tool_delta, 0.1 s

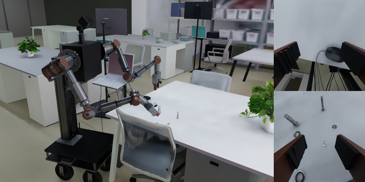R 142 775 1653, 57 69 43, 45 18 -88, 52. L 188 765 2195, 0 100 -1, -35 0 -94, 72. Camera 875, 0 34 94, 100 0 0

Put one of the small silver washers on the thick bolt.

R507429564503497484499 L502499498500500500499
